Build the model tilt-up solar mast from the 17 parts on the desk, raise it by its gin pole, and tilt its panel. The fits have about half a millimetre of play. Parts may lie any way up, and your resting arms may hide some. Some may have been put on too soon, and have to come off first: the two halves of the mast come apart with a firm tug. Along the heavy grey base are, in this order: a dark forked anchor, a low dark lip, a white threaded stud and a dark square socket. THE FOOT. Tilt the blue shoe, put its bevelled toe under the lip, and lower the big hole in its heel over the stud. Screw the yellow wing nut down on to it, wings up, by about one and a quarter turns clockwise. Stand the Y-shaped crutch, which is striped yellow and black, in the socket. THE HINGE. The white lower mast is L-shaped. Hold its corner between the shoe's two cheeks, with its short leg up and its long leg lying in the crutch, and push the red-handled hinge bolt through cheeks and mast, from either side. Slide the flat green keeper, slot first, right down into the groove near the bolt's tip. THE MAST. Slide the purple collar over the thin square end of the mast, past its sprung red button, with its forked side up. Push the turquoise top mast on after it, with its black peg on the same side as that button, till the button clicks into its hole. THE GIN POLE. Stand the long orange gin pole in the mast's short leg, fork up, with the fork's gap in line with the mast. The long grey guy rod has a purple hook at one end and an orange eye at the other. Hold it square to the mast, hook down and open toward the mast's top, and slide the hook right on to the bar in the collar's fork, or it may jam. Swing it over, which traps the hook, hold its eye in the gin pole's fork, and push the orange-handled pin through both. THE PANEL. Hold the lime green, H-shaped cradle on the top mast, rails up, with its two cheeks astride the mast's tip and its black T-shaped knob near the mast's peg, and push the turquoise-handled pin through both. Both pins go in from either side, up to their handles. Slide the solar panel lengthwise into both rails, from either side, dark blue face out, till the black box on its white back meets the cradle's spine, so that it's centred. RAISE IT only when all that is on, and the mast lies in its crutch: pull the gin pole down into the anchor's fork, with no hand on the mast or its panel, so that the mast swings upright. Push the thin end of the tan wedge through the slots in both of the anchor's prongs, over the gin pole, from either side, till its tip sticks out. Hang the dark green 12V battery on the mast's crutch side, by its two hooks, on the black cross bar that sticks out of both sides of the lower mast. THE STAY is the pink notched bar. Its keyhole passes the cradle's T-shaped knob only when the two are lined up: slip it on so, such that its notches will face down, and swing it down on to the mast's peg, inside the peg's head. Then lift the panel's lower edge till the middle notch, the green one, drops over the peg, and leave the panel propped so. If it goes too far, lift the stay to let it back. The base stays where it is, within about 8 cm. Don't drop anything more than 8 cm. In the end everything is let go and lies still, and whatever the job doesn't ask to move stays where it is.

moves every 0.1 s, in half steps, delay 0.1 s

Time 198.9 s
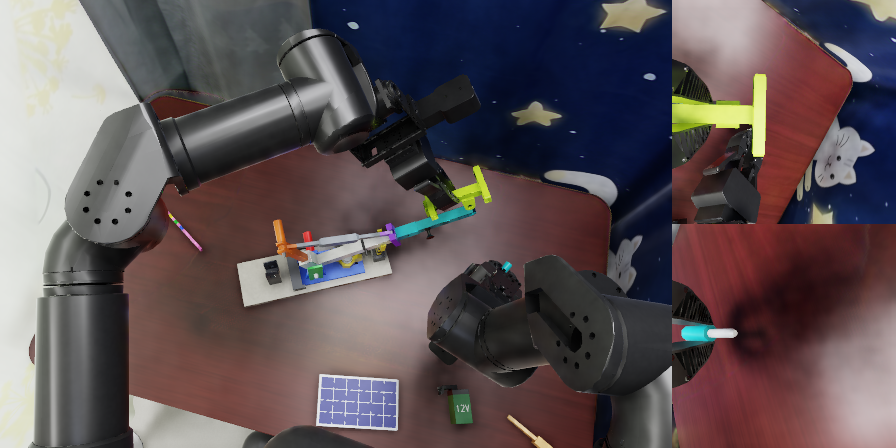C569 R577733313542579545427500568012e565606262 L547692333559579483511471405016e445626301

R499524496
R496510501
R496504501e510506499
Re510502497
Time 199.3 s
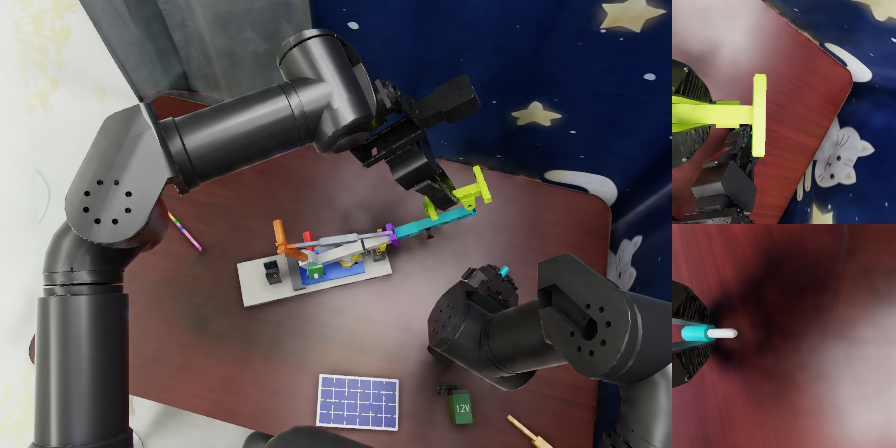C569 R577737313542579545427501568012e569612263 L547692333559579483511471405016e445626301

hold
hold
hold
R498500499498498501514
R499500498498498501509
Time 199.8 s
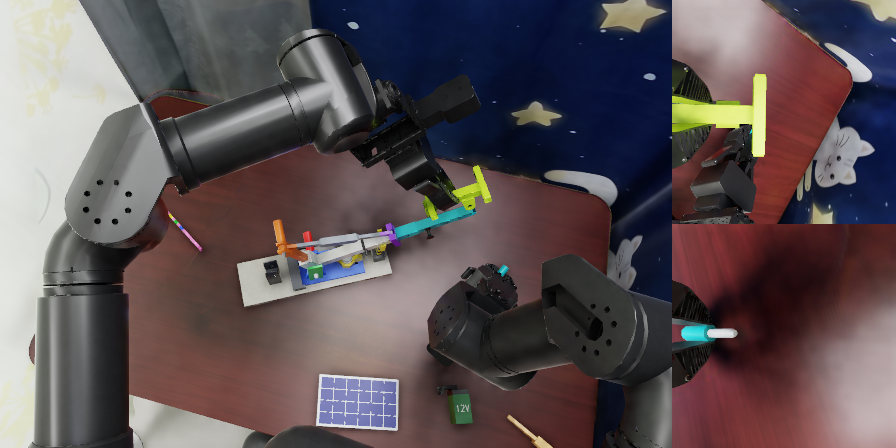C569 R577737313542579545427500568013e570612263 L547692333559579483511471405016e445626301

R502500499500500500506
hold
hold
hold
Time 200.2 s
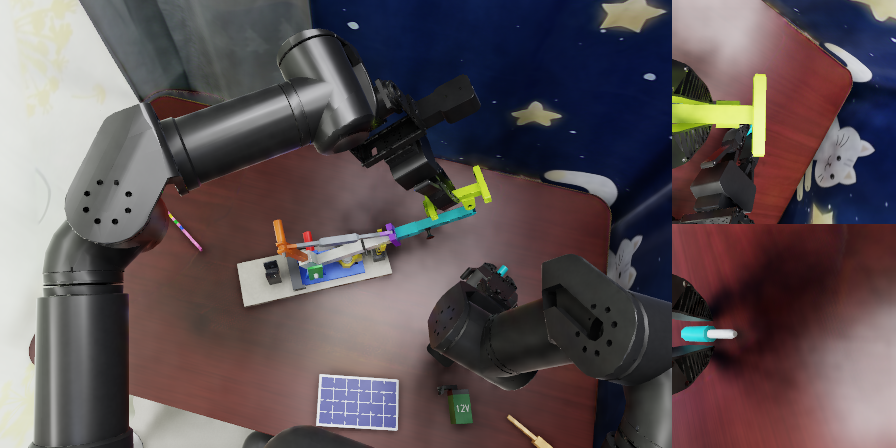C569 R577738313542579545427500568020e571612263 L547692333559579483511471405016e445626301

hold
R503500503492500507500
R504500505484500515500
R507498508481500520500e565486465
R509496510479500521500e577498463
R511496509479504521500
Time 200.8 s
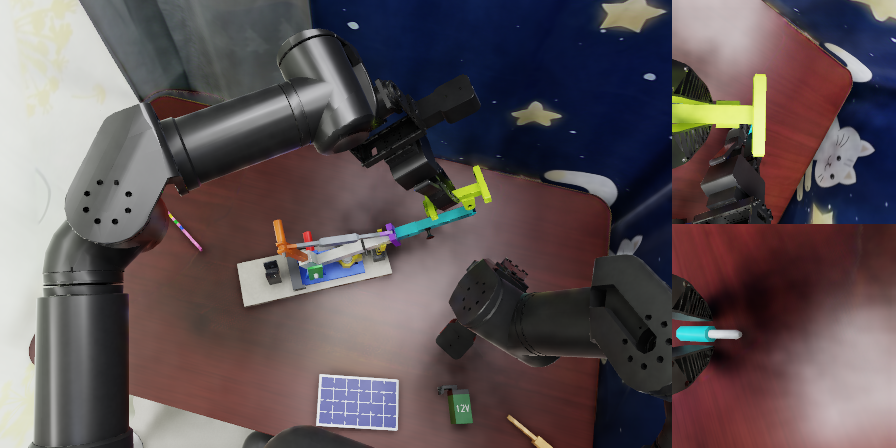C569 R577738313532589534426501567020e579609258 L547692333559579483511471405016e445626301

R508496514479502521500
R509496516479502521500e543522483
R511496518481504520500e540532488
R509500516479502523500
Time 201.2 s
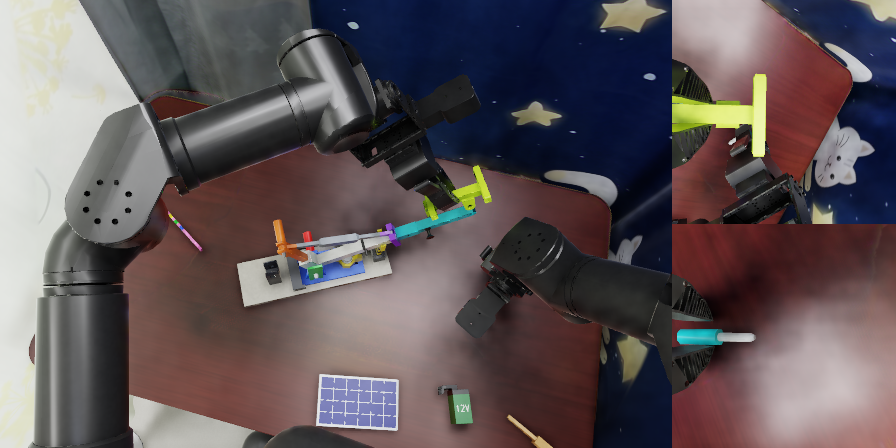C569 R579738314517597517426501567020e588612254 L547692333559579483511471405016e445626301

R509500516479502523500
R513502517481502520500
R511504516481502520500
R508504514484502515500
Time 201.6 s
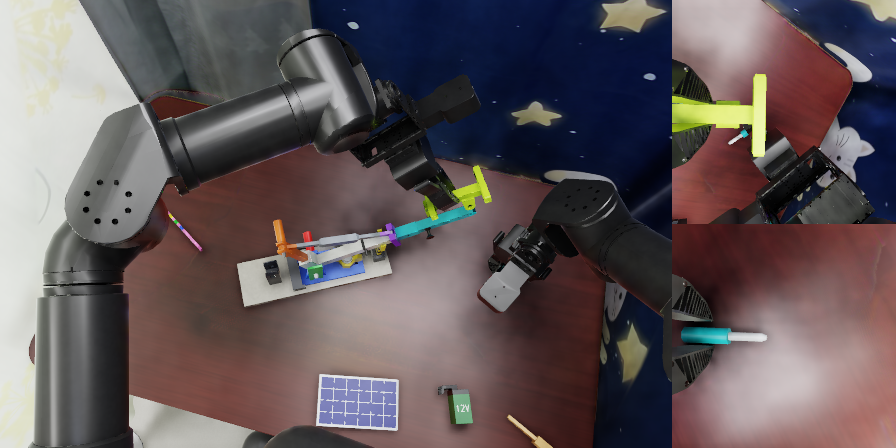C569 R580738315501600500426500567020e592621255 L547692333559579483511471405016e445626301

R508504514487502512500
R503502510494502508479
R504502507501502502479
R499498502500500500487
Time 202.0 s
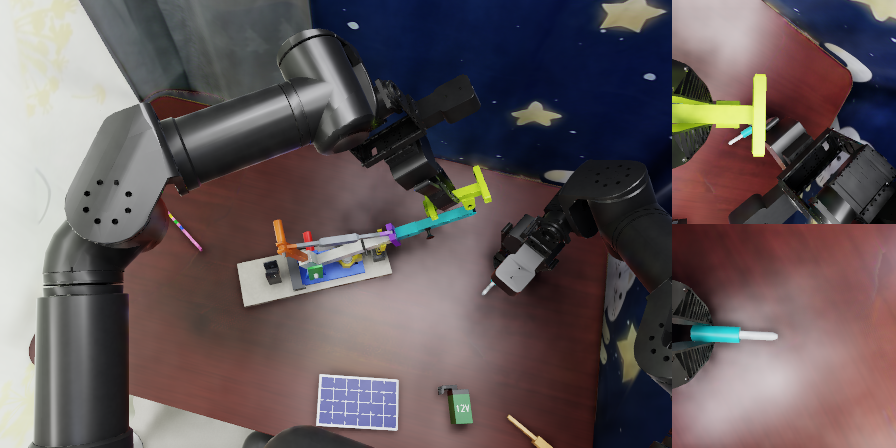C569 R581739316493599493427500568013e591630258 L547692333559579483511471405016e445626301

R499498502500500500488
R499498504500500500488
hold
hold
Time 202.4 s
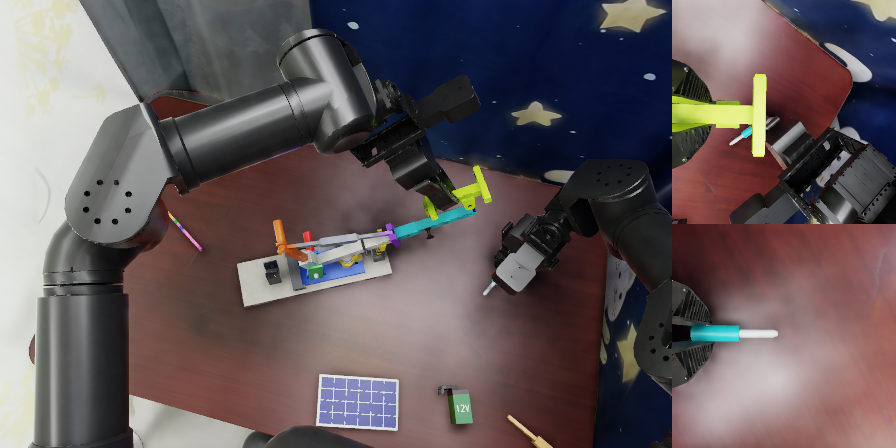C569 R581739317493599493427500568012e591630258 L547692333559579483511471405016e445626301

hold
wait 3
R498478499498504501490
R498454499498510501490
R496414499495534504490
